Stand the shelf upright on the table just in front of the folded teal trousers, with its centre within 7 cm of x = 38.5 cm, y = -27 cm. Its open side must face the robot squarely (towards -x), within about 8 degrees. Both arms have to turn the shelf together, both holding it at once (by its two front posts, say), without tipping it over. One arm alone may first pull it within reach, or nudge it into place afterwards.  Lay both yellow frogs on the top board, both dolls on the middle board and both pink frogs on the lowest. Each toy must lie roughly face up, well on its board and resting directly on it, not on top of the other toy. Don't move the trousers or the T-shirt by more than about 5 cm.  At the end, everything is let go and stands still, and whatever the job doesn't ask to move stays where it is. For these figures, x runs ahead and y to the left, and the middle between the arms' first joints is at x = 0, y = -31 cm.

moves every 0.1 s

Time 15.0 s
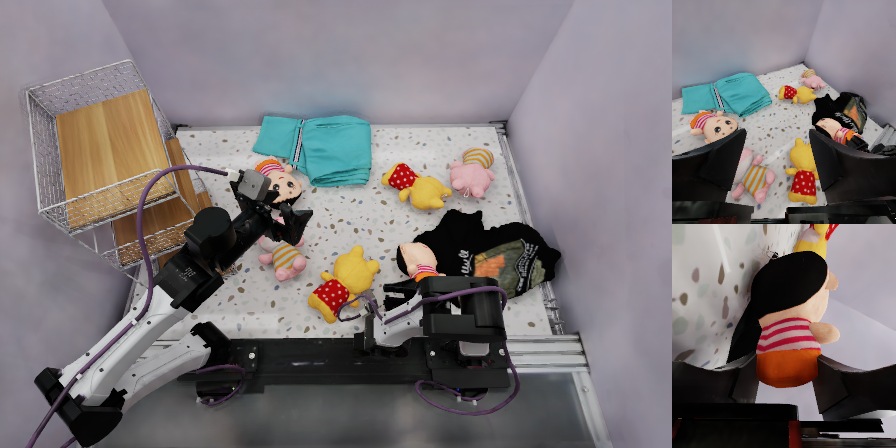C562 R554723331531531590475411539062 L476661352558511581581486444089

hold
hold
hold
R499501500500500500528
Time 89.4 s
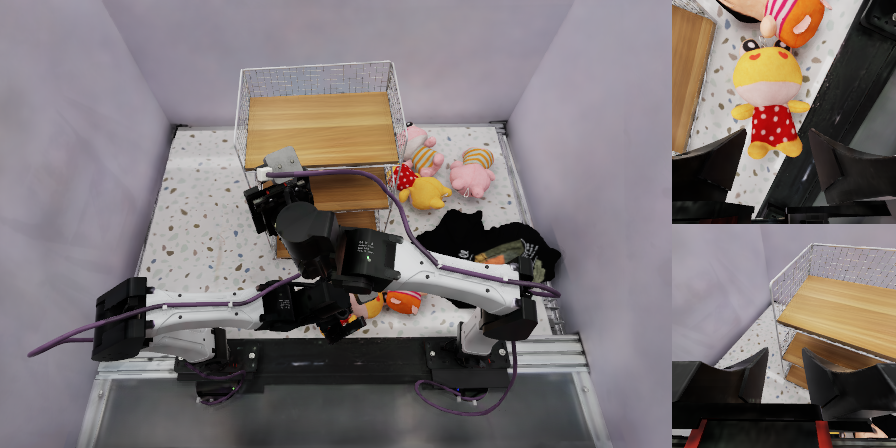C562 R468634343451510587587504549049 L500721312554578533543508410088

L498503508505495499500
L500500507504496498500
L502497504503497498500
L501498502
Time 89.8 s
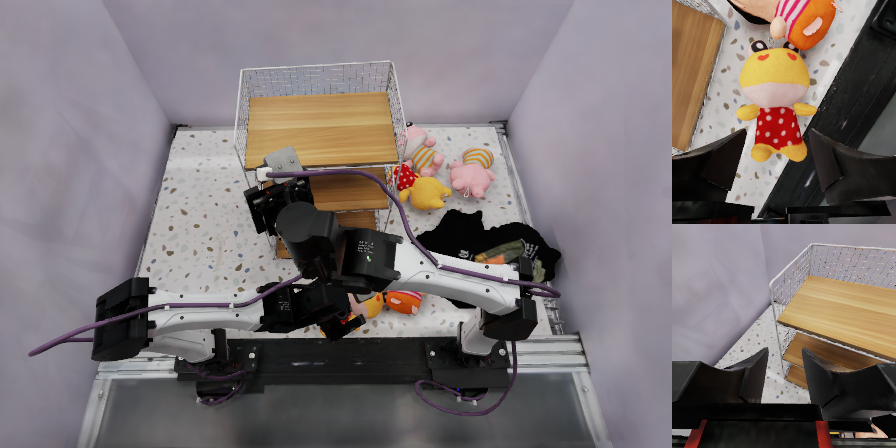C562 R468634343451510587587504549049 L500721314553576538547511412088

hold
hold
hold
hold
L500504499502501497500
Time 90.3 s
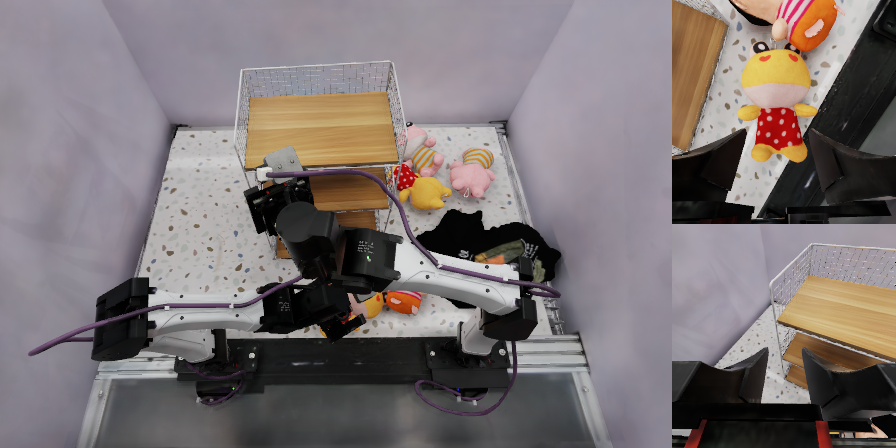C562 R468634343451510587587504549049 L500721314553575539547511413088

L500508500504501494500
L501512501506502492500
L504509503508502489500
L509509506508502489500
